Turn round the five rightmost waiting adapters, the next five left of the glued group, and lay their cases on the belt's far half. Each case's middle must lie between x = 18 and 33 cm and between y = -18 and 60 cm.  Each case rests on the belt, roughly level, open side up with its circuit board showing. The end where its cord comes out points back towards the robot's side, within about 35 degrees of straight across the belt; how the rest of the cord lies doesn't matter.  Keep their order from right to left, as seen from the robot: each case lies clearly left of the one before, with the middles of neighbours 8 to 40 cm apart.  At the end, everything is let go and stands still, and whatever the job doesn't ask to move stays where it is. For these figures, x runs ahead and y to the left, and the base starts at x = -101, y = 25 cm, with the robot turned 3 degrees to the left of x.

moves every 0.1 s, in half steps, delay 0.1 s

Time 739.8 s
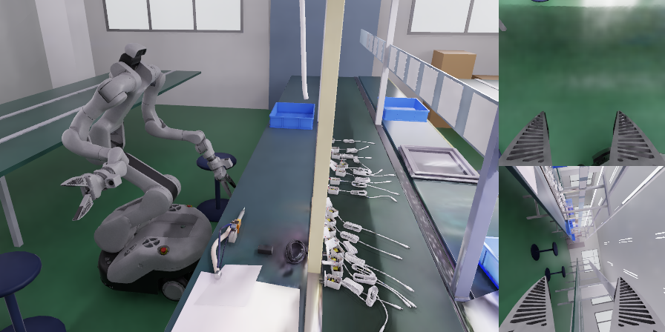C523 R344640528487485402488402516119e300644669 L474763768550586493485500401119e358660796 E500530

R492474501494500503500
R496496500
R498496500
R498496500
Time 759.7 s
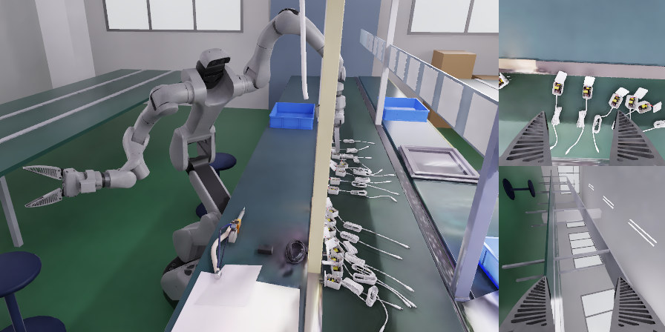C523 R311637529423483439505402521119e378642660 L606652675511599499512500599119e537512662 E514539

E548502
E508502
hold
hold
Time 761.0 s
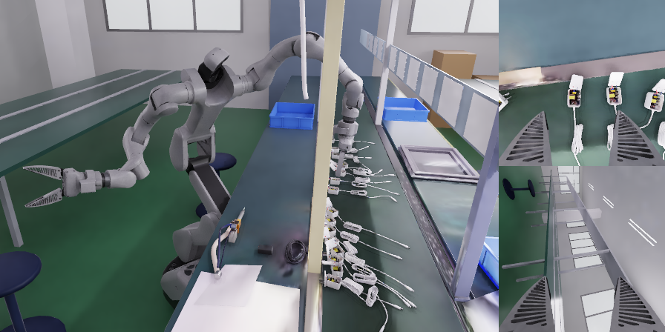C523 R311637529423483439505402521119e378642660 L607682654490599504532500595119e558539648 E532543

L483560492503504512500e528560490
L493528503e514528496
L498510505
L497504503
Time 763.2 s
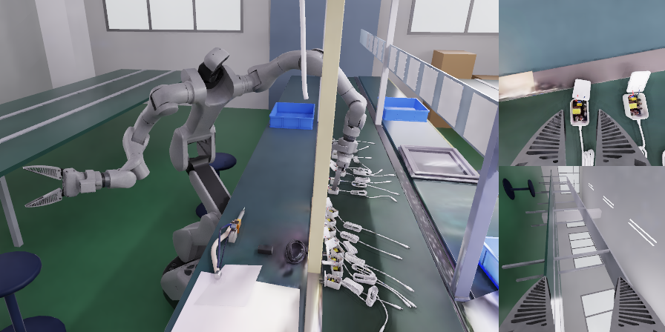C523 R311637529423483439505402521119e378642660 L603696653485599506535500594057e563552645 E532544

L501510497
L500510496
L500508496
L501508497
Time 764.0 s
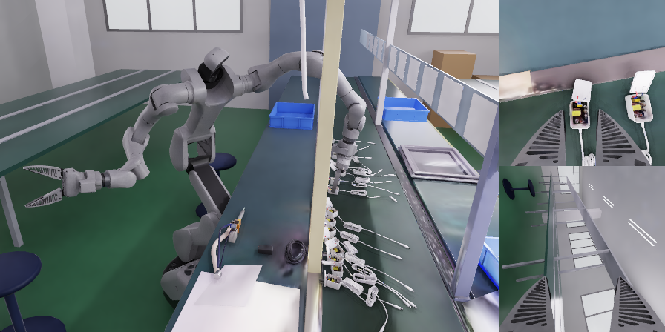C523 R311637529423483439505402521119e378642660 L603699654485599506534500594057e564554645 E532544

L503506497
L503506497
L500508496
L502508495e494508492
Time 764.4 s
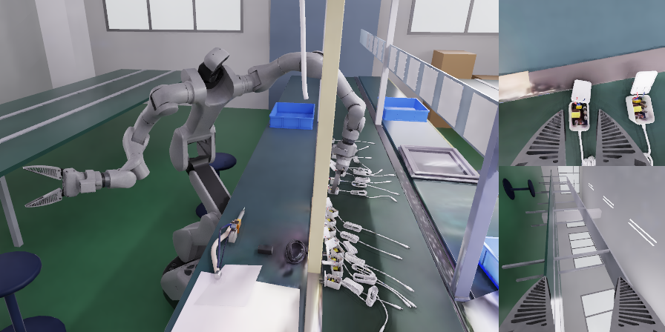C523 R311637529423483439505402521119e378642660 L603700654485599506534500594057e564555645 E532544

L501506497
L502504499
L504502498
hold
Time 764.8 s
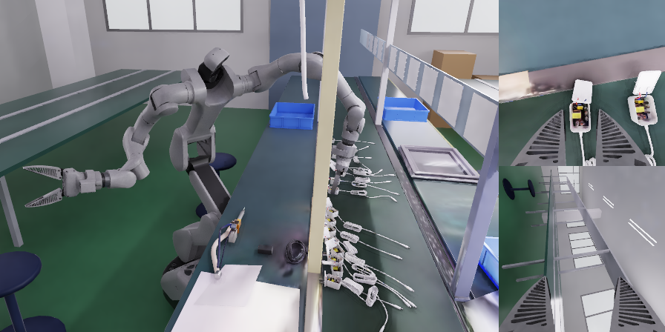C523 R311637529423483439505402521119e378642660 L603701653485599506534500594057e564556644 E532544

L504502498
L504500498
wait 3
L499500498500498500495
L499500498500500500495
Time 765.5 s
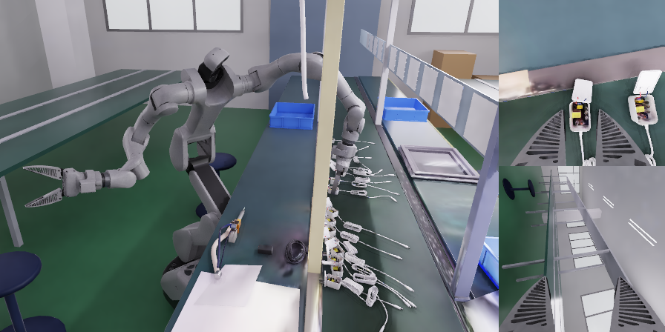C523 R311637529423483439505402521119e378642660 L603701653485599505533500594054e564556644 E532544

L501500502500500500489
L502500504500500500489
L501500502500500500489
L501500502500500500489
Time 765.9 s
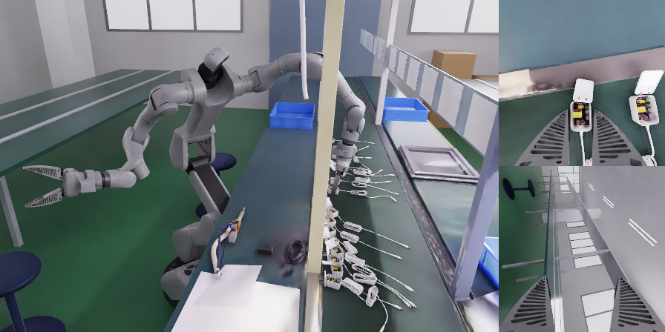C523 R311637529423483439505402521119e378642660 L603701653485599505533500594038e564556644 E532544

L500500500500500500489
L500500500500500500489
L500500500500500500489
L500500500500500500495
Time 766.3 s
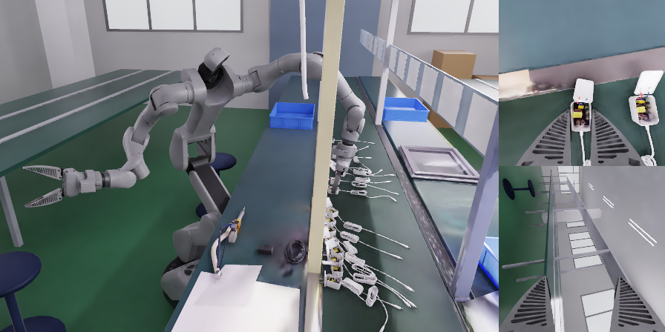C523 R311637529423483439505402521119e378642660 L603701653485599505533500594035e564556644 E532544

L500500500500500500495
L500488500500500500495
L500476500500500500505
L500468500
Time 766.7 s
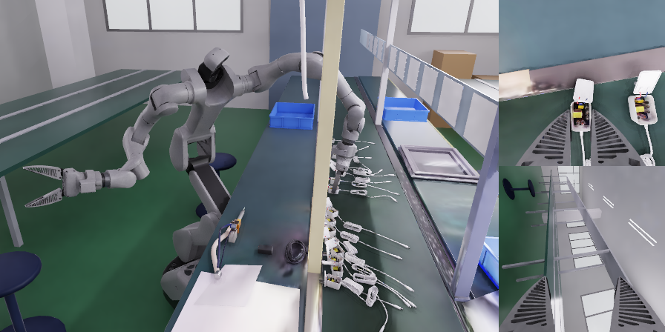C523 R311637529423483439505402521119e378642660 L603699653485599505533500594035e563554644 E532544

L497468499
L497478499
L497490499
L497496499
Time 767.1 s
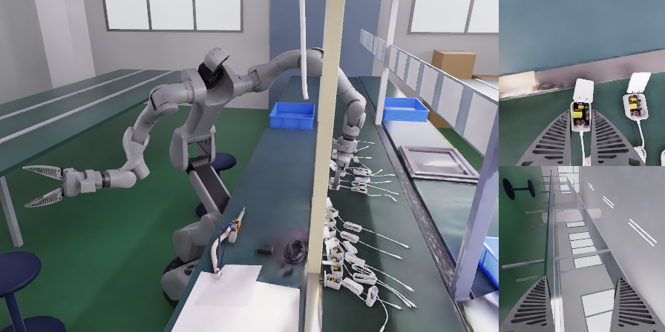C523 R311637529423483439505402521119e378642660 L603695653485599505533500594035e562551645 E532544

L496498500
hold
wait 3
L504472479497502497500e486484493
L512402427486502493500e452444486
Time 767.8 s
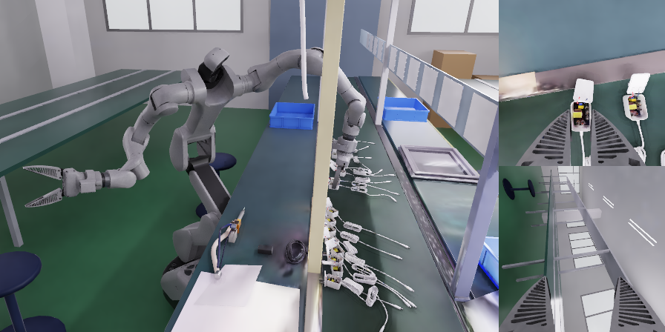C523 R311637529423483439505402521119e378642660 L603693652486599505534500594035e559547644 E532544

L519312372473502488500e412400483
L516240341463500481500e376374490
L508324397477500486500e411418497
L495320408476500484500e406428504
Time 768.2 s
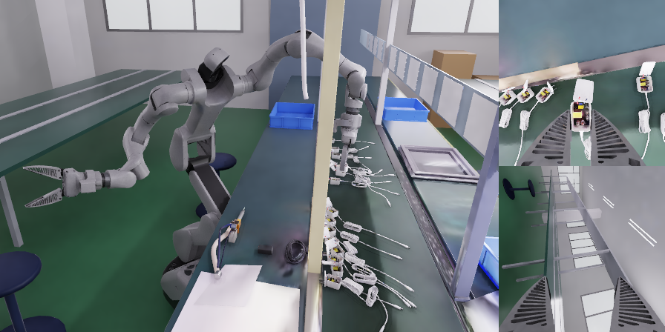C523 R311637529423483439505402521119e378642660 L605652628495599485535516593035e541530643 E532544

L487300410471496482500e395430508
L488322422473498483500e405440513
L491418465488500492500e454474509
L498480490
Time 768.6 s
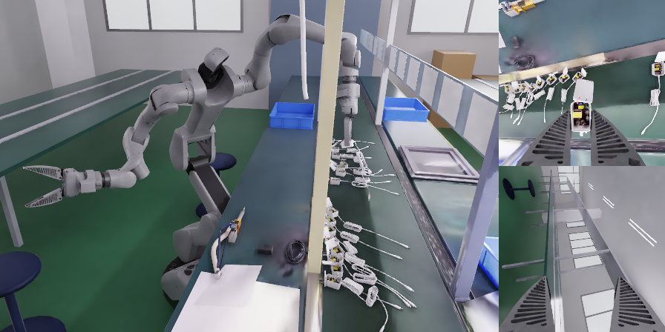C523 R311637529423483439505402521119e378642660 L604627617503596472535525590035e530522644 E532544

hold
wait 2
L499500498501524491500
L499500498502548484500
L504494494500580476500
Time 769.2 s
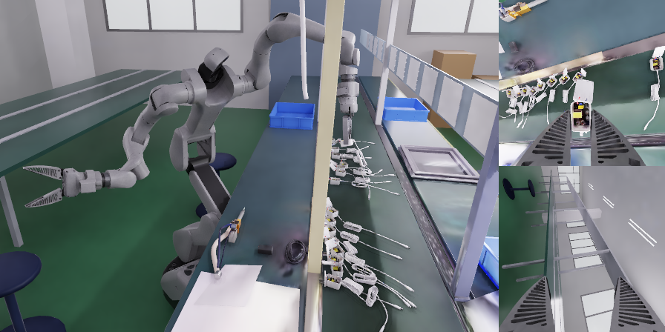C523 R311637529423483439505402521119e378642660 L603627617504596474551521584035e528518648 E532544

L504492494501600471500e500438587
L502490488498610470500e504444590
L500488485496608471500
L495494485498608470500
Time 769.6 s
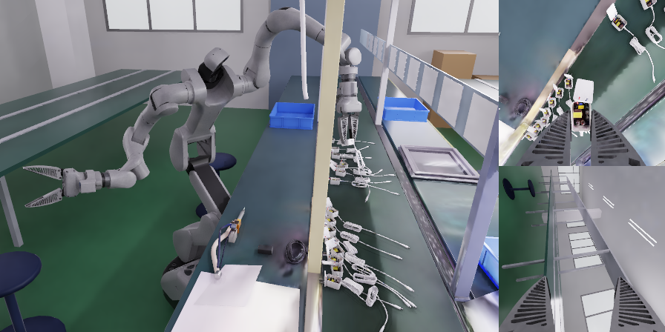C523 R311637529423483439505402521119e378642660 L604627618505597474596502526035e528509661 E532544

L492496486499610472500
L490496487499610472500
L489498490501610471500
L491498489501610471500e522502515
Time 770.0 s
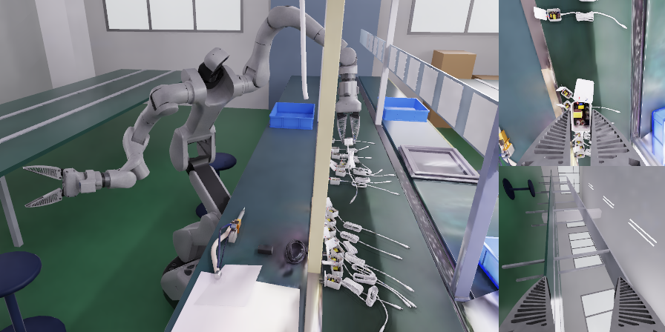C523 R311637529423483439505402521119e378642660 L605627618505596473585482450035e530506669 E532544

L491498489502610473500e526508504
L489500490503610472500
L490502491503608472500
L491502493501588478500
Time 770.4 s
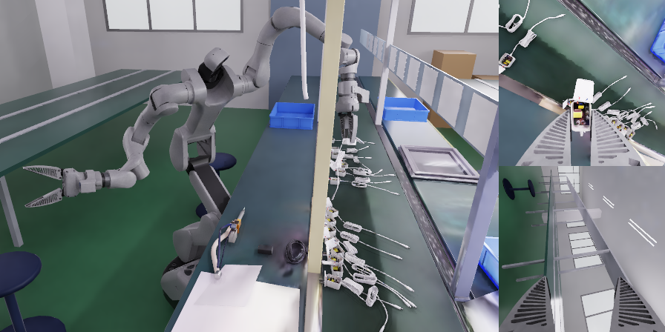C523 R311637529423483439505402521119e378642660 L605626617505596473520472406035e535507672 E532544

L489502494500570485500
L491500495499536494500
L494500496500510500500e501504491
L496504500e494502487
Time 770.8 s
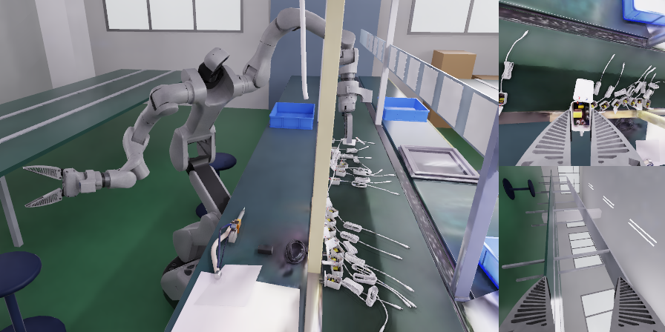C523 R311637529423483439505402521119e378642660 L604626616504596472489472405035e539508674 E532544

L496504502
L496502500
L496502500
L496502500
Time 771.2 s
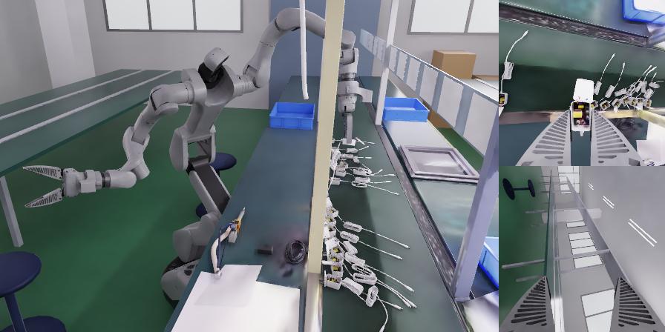C523 R311637529423483439505402521119e378642660 L603626616504596472489473404035e538508672 E532544

hold
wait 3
L508504499e505504496
L530516494501496497500e516514482
L561536491507494495500e531532461
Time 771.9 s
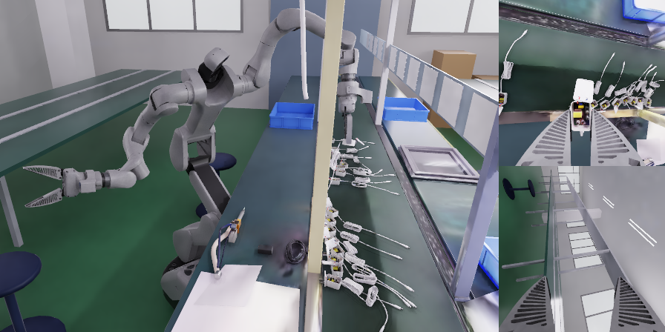C523 R311637529423483439505402521119e378642660 L605627616504596472489473404035e541511670 E532544

L588556488509492492500e546552441
L608578488513490490500e558572427
L618596486515490489500e563592418
L622616489517492488500e567614417
